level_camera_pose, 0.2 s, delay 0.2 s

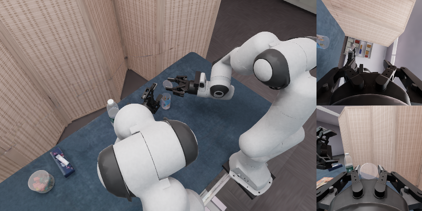R 57 871 724, -98 4 22, 22 6 97, 53. L -3 798 623, 48 -14 87, -29 -96 1, 85. Camera 1091, 0 83 56, 100 0 0
R514718431402504522522506597053 L499700406548486587471404501085

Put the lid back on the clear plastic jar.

R513726430413537532536504593013 L499700407548486587471404501085
